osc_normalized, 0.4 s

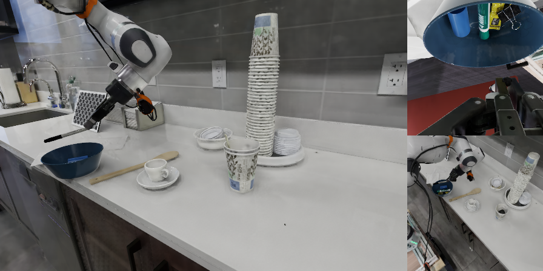R 462 130 153, -64 41 -65, -57 -82 3, 8. Camera 143 -568 332, 75 58 -33, 60 -80 -5

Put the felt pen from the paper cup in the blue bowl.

[-0.001, 0.010, -0.281, 0.004, 0.004, -0.002, 1.00]
